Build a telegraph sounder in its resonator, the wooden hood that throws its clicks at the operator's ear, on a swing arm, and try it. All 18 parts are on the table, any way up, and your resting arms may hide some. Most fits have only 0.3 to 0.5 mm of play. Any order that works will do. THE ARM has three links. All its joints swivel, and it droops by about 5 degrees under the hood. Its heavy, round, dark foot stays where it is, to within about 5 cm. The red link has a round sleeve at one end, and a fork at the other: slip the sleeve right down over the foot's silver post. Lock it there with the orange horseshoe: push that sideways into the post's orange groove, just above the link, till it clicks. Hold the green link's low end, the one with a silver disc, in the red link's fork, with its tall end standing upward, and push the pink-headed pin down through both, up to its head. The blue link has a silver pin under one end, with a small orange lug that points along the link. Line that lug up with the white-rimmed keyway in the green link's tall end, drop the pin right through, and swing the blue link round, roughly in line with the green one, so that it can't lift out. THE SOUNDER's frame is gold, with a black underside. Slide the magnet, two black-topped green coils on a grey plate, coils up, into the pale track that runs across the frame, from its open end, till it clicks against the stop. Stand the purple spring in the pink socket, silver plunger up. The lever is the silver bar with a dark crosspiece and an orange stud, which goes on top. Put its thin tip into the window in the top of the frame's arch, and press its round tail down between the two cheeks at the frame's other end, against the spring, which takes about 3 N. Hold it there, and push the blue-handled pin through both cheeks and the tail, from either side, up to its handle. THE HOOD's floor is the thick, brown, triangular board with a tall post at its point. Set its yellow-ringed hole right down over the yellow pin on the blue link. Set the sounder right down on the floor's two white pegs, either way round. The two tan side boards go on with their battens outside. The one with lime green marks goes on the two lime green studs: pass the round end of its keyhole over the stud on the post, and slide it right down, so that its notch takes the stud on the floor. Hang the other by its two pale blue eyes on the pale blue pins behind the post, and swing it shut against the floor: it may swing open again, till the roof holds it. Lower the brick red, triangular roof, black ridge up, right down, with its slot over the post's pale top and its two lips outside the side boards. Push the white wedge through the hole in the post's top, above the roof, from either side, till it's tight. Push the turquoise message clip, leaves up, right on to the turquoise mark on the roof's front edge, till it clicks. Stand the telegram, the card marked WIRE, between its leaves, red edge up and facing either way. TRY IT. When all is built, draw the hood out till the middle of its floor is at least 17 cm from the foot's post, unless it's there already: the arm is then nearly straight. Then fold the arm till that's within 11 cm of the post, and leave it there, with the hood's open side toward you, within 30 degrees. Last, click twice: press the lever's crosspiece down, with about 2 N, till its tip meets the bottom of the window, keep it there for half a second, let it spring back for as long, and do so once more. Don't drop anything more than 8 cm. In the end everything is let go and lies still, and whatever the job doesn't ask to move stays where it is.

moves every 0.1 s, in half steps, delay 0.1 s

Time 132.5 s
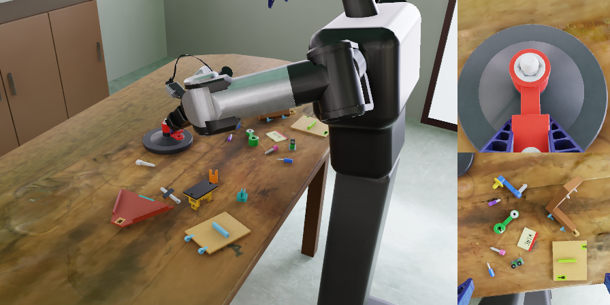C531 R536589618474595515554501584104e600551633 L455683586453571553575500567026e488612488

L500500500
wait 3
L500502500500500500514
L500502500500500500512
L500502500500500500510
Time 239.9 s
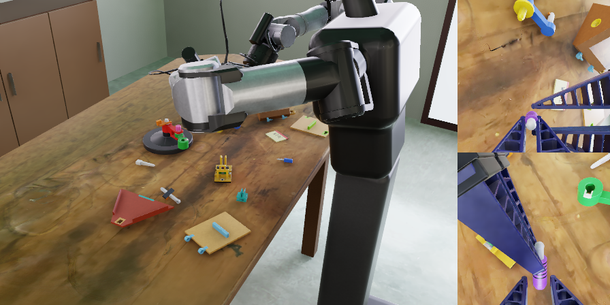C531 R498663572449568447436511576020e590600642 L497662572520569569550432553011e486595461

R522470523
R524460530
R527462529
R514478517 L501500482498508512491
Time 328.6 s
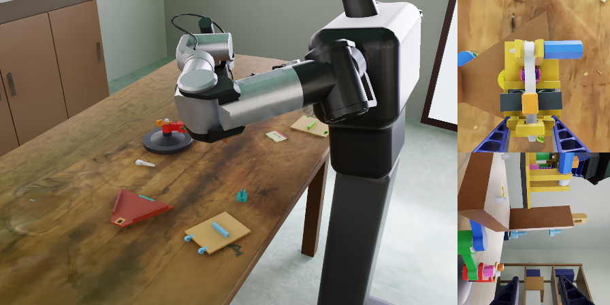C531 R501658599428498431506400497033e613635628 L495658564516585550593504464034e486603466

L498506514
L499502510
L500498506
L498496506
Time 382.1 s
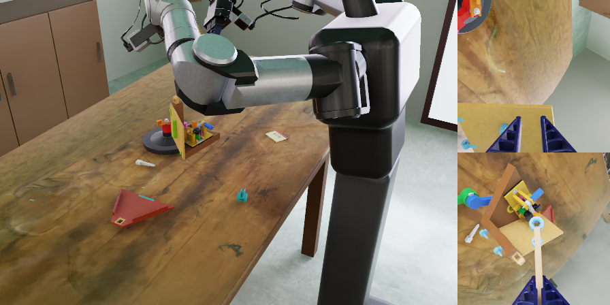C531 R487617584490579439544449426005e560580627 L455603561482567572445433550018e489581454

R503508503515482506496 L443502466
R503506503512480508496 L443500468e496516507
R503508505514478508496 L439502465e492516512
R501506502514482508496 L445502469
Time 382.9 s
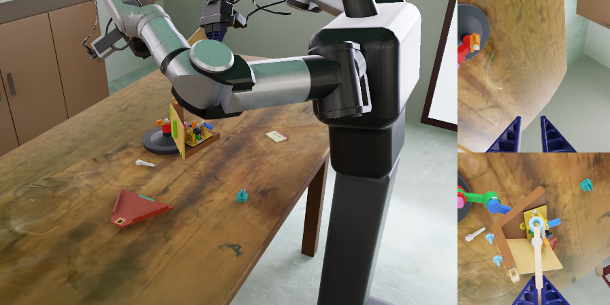C531 R489621586496589455574472438005e556576622 L439603552481568571444433549018e488584455

R504510507519472512496
R505512506517470511496
R505512506517468511496
R505510504517468511496
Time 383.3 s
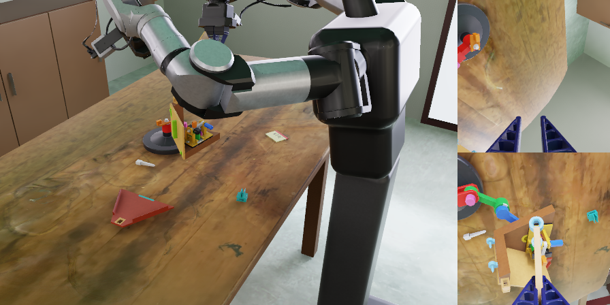C531 R489623587496594467588488453005e556573621 L439604552482568571444433549018e488584455

R505510504517468511496
R505510504517468511496
R505510504517468511496e508482500
R505510506517468513496e510480503
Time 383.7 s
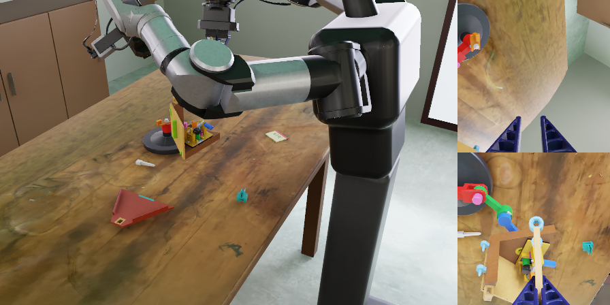C531 R490625588494597477597500475005e556572621 L439604552482568571444433549018e488584455

R506512508517468511496
R505512506516466511496
R503510503515466513496
R505510506515468513496
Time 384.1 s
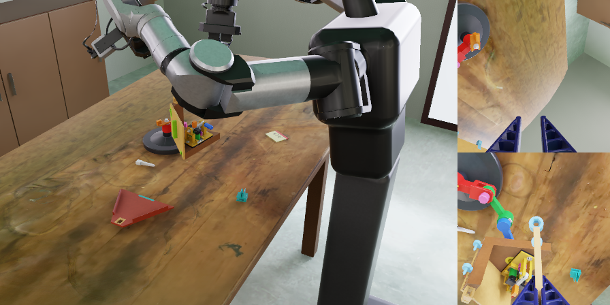C531 R491627589489599487599511500005e558570622 L439604552482568571444433549018e488584455

R505512506516468511496
R503512505516468511496
R503512505513466512496
R505514506513466512496
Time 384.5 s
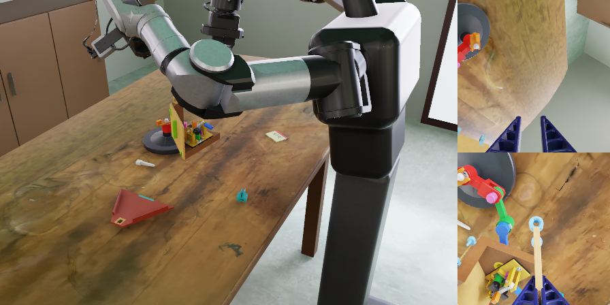C531 R492629590483598494595518526005e560570624 L439604552482568571444433549018e488584455

R503514503513468512496
R504512501515468513496
R503512503515468513496
R501512502513466512496
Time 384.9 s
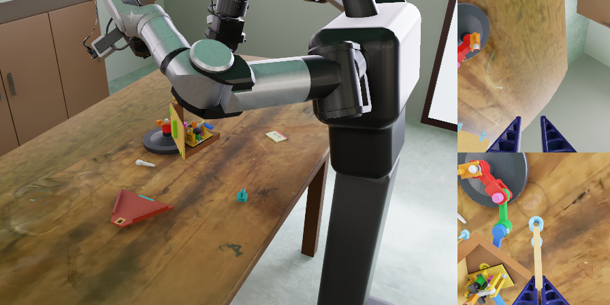C531 R492632591474597500584523549005e563571627 L439604552482568571444433549018e488584455

R501512502513466512496
R501512502513468512496
R499512502513468512496
R499514502513466512496
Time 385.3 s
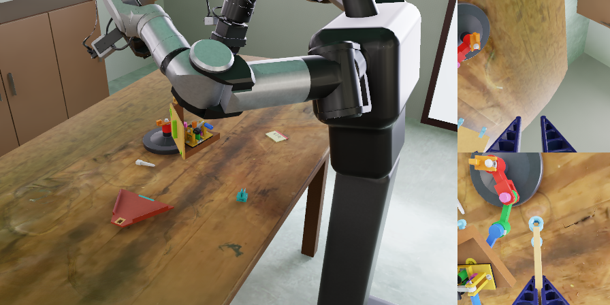C531 R492634592465594502567524570005e567572630 L439604552482568571444433549018e488584455

R499514502512466514496
R498512499512468514496
R498512499515468513496
R496514499514468515496
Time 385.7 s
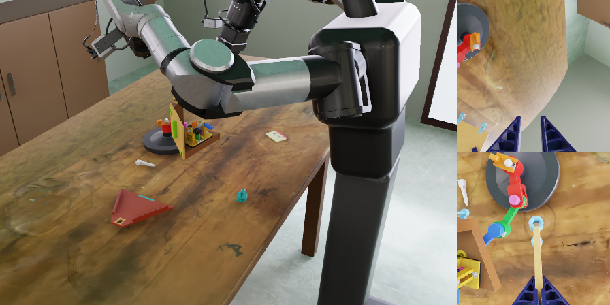C531 R491636592455589501545522587005e570573633 L439604552482568571444433549018e488584455

R496514499512468514496
R496514499513468512496
R494512498512468514496
R494512498512468514496e521522515
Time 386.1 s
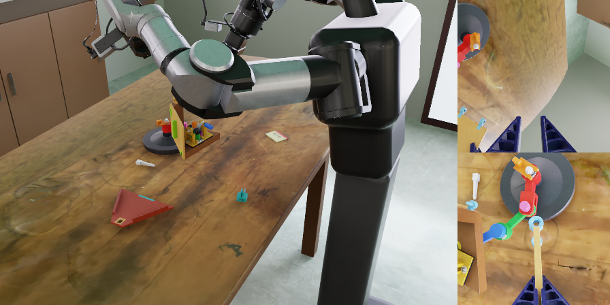C531 R489638591445584497520517597005e574575636 L439604552482568571444433549018e488584455

R494512498512470514496e519524514
R493510496512470516496
R492508498512468516496
R492510498512468516496
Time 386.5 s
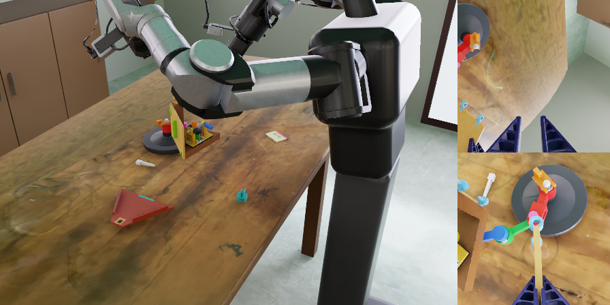C531 R487640591437577491495508600005e579579638 L439604552482568571444433549018e488584455

R494512498512470516496
R495514496512470516496
R495512496514472517496
R495512494512472516496
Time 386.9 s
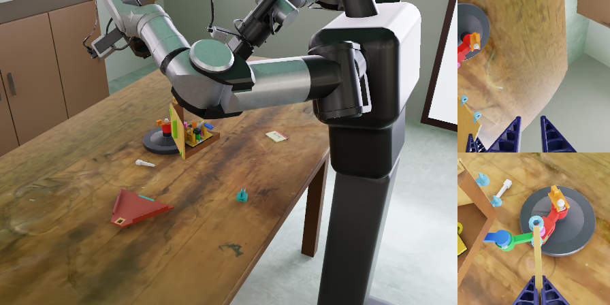C531 R485642590430570483473496596005e583581640 L439604552482568571444433549018e488584455

R502512488506482508496
R505512489
R505508485
R505508485
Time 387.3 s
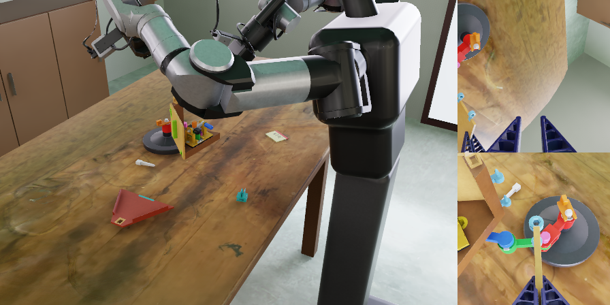C531 R486643588429567479466492594005e585583641 L439604552482568571444433549018e488584455

R504508487
R504508487
R505508489
R504506493
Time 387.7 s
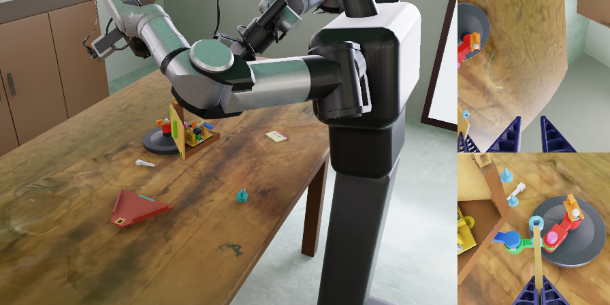C531 R486644585429567479466492594005e583584641 L439604552482568571444433549018e488584455

R501504498
hold
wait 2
L524520497494508498500
L548538493490520497500
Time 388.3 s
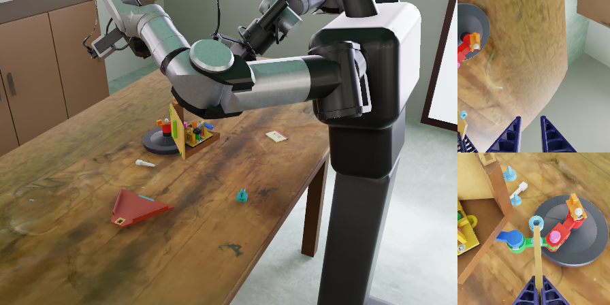C531 R486644585429567479466493594005e583584641 L441605552484569571445434551018e488584455

L544538492492518498500
L540536491492516498500
L547536491492520498500
L542534492492518498500
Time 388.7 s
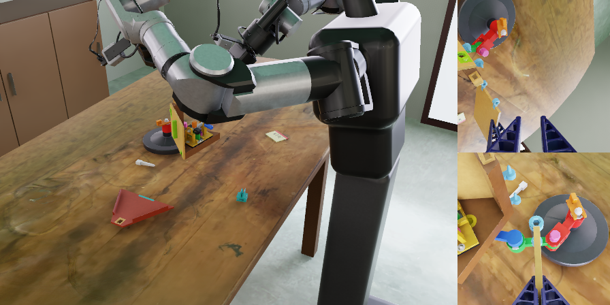C531 R486644585429568479466493594005e583584641 L451613550495573568453438563018e488586454

L522520496496510499500
L518516497497508497500
L522520496497510497500
L522520496496508499500
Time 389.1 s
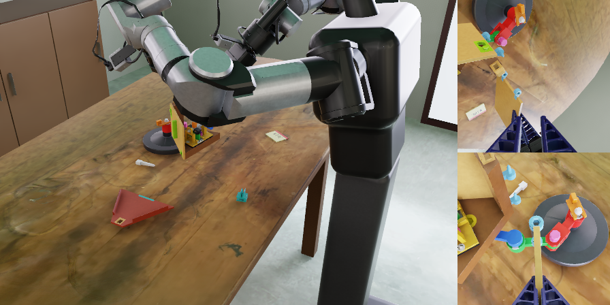C531 R486645585429568479466493594005e583584641 L456616550502575566457440568018e488587454

L518518497496506499500
L514514496498506499500
L512512495498506499500
L513510498
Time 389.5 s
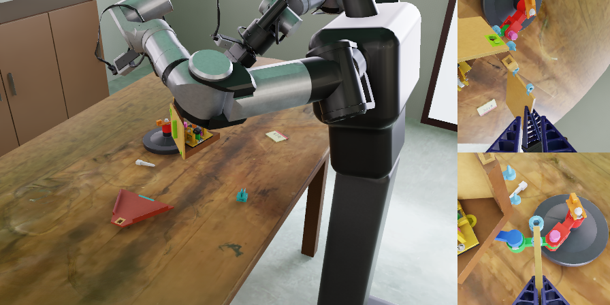C531 R486644585429568479466493594005e583584641 L459619549505576565460442571018e488588453

L513510500498504499500
L511510497498506499500
L507506498
L501504498
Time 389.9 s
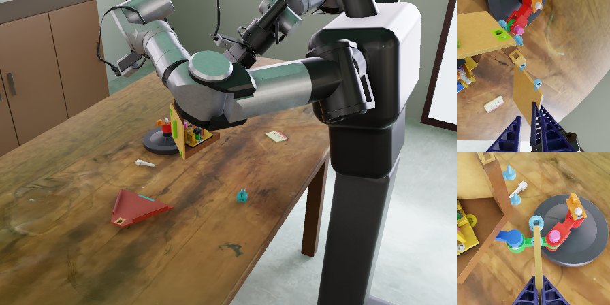C531 R486644585429568479466493594005e582584640 L461620549507576564462442573018e488588453

hold
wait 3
R475498486502504499496 L487502480
R448494472506506495496 L474502461
R441490468505504497496 L466500454
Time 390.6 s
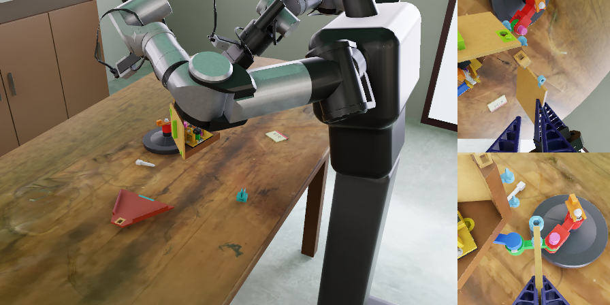C531 R482644582430569482467491594005e576584638 L459621545508577564463443573018e489588452

R442492472503506497496 L468498455
R448496472504506495496 L468498455
R454494474 L470498460
R471496485 L481498473
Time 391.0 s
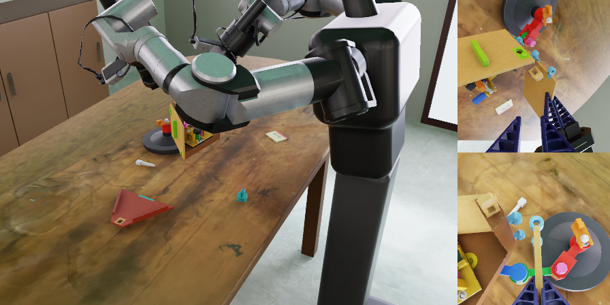C531 R471643576431571486470490595005e564585631 L453621536508577564463443573018e490588450

R491502489 L483498478
R500504487 L483498478
R502504486 L483498478
R503502488 L487498481
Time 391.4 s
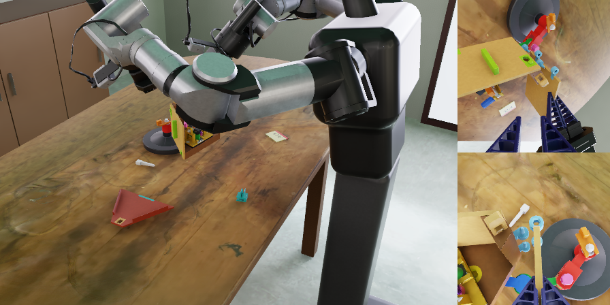C531 R469644573431571486470490595005e561585628 L450621532508577564463443573018e490588449

R503502490 L488498484
R503502490e493510494 L489498486
R503502490e493510494 L489498486
R503502488 L489496486
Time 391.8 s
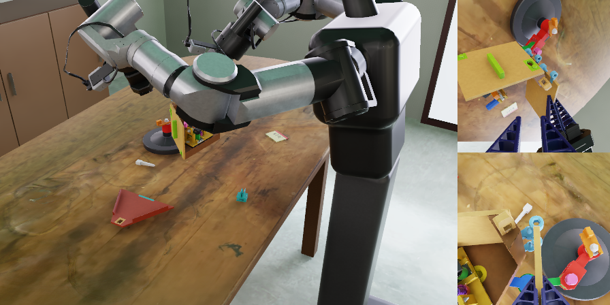C531 R470644572431572487470489595005e560586628 L448622530508577564462443573018e490588449

R500500492 L491496489
R501500496 L495496494
L499496498
L498496499
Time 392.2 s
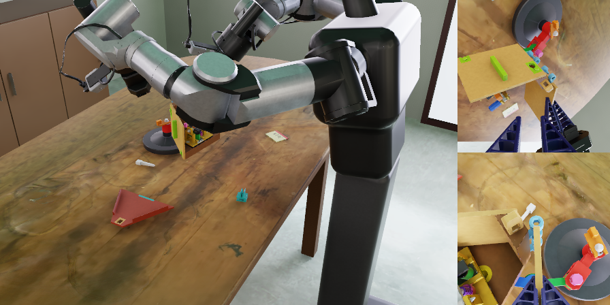C531 R470644570431571486470489595005e559586627 L447621528508577564462443573018e490588449

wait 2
R498504499499502498496
R498510501
R498514499
R500516500
R500514500
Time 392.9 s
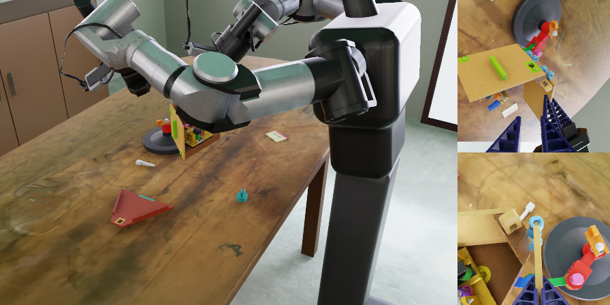C531 R470646571432572486471490595005e559587627 L447621528508576564462443573018e490587449

R499516502
R499518502
R502516501
R502510501
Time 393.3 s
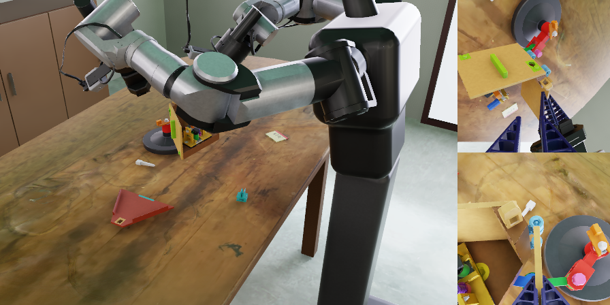C531 R470648571432572486471490595005e559589627 L447621528508576564462443573018e490587449

R504508501
R504508501
R502506501
R502504499
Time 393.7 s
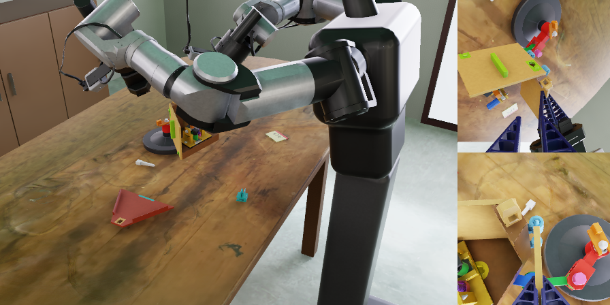C531 R470649571432572486471490595005e559589627 L447621528507576564462443573018e490587449

hold
hold
R502504494500516500496
R503504488499530502496
R505502485501532502496
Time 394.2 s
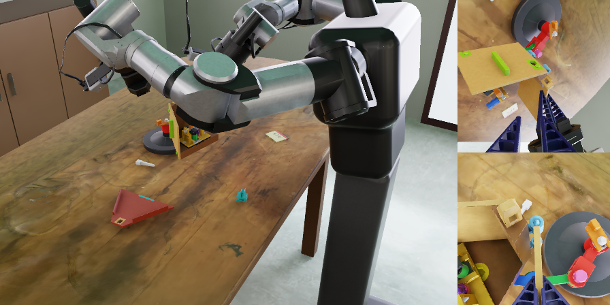C531 R470649570430571494482491598005e556590624 L447621528507576564462443573018e490587449

R505502483499532502496
R503502482499532502496
R501502484501532502496
R498502485501530502496
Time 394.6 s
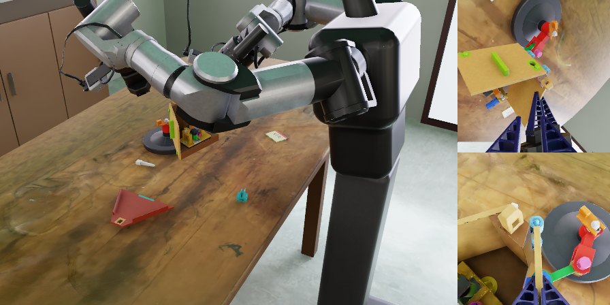C531 R470649567429570512508491599005e548591615 L447621528507577564462443573018e490587449

R498502487499530502496
R498502491499520502496e480512463
R498502491502520501496
R497502489499528502496
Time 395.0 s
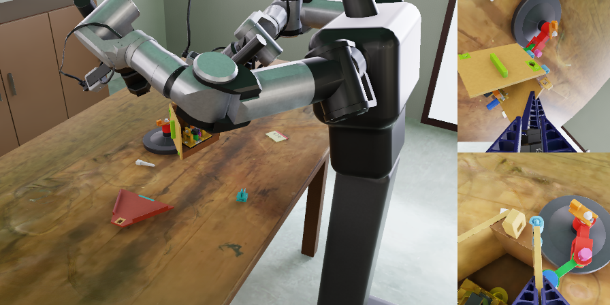C531 R470650565432569524526491596005e543593606 L447621528507577564462443573018e490587449

R497500491499520502496
R499500496500506500496
Re499488498
Re499488498
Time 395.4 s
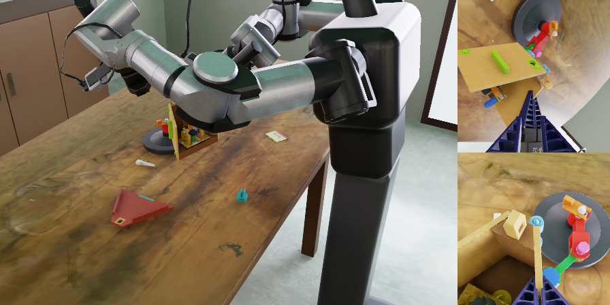C531 R470650564433568530534491594005e540593601 L447621528507577564462443573018e490587449

hold
hold
hold
R500502500500500500514
R500502500500500500512
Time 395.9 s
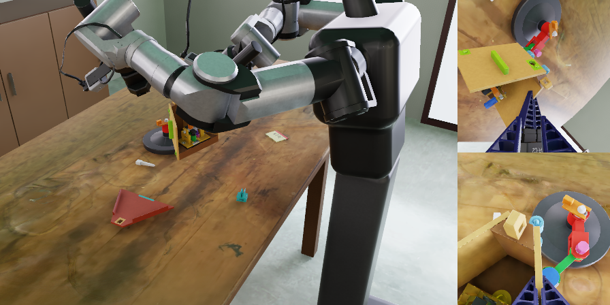C531 R470650564434568530534491594007e540592600 L447621528507577564462443573018e490587449

R500500500500500500508
hold
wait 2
R507486496 L501526482492498500500
R519476491 L500552465482494497500
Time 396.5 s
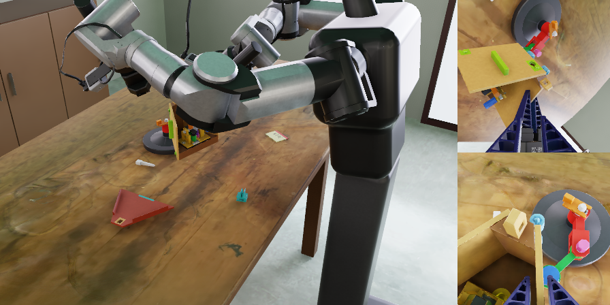C531 R471650563434569530534491594016e540591600 L447622527507578563462444574018e490588448

R524472488 L500566458478494498500
R514482494e499466498 L503540476488498498500
R515482498e502458501 L503538476488498498500
R522474502 L500552466482496499500
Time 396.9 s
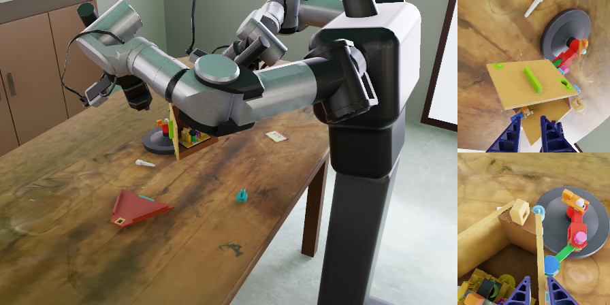C531 R474645562434569530534492594016e540587601 L447632520506584553459454578018e491588446

R527472500 L500564458478494498500
R516480501 L503540476488496498500
R510490530496498499500e519466533 L503540476487496500500
R511496560493498496500e537466565 L500552466482496499500
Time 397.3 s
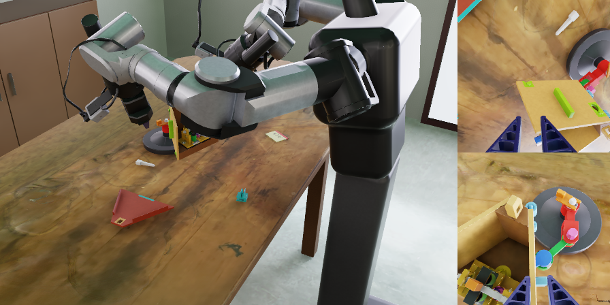C531 R479642563434570528533493594016e543583604 L447642514504590543455463582018e492589445

R513494575495496494500 L502564459480496498500
R511502541497496495500 L502540478488496498500
R508500542495498496500 L503540476487496500500
R509500555493494496500 L501552467483496501500
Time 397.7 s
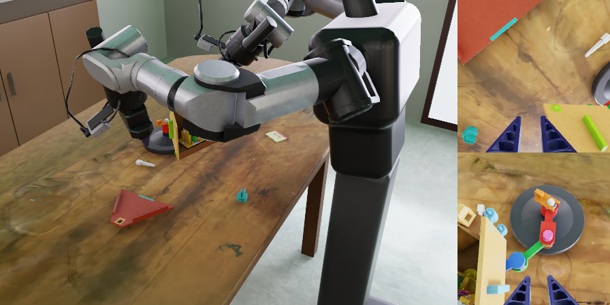C531 R480641575436573524530495595016e550579616 L446651507503595532453473584018e492590444

R509500574493496496500 L504564459480494498500
R508502542495498496500 L503540476488496498500
R504502514 L504540478488498498500
L501554467483496501500
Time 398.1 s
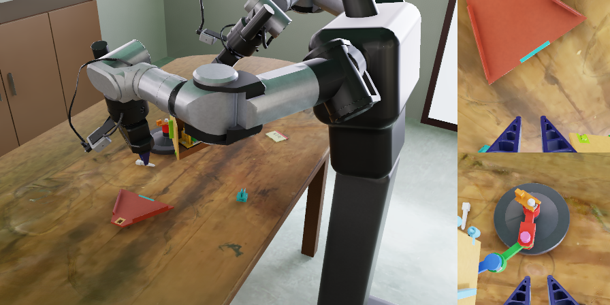C531 R482641584437575521529498596016e557579624 L446661500502598521449483585018e493592444

L505560464481494501500
L504540478488496498500
L505532485490498499500
L501534482489498501500
